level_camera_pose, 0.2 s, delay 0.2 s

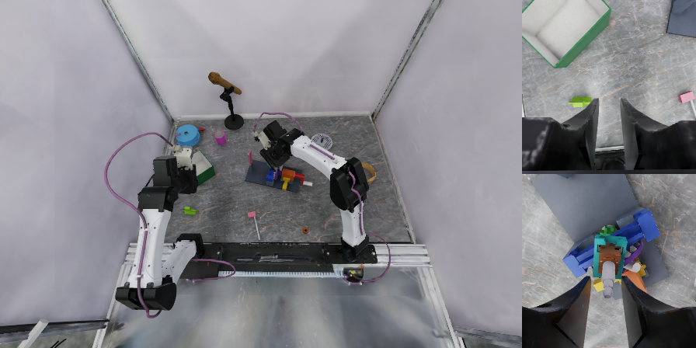R 24 846 526, -29 91 29, 71 1 70, 35. L -289 736 393, 8 70 71, 99 1 -11, 22. Camera 971, -4 87 50, 100 5 0
R506711382471591529571501570035 L428684348508570571599501489022

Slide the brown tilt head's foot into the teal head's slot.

R503711385467588533571500570035 L428684348508571570599501489022
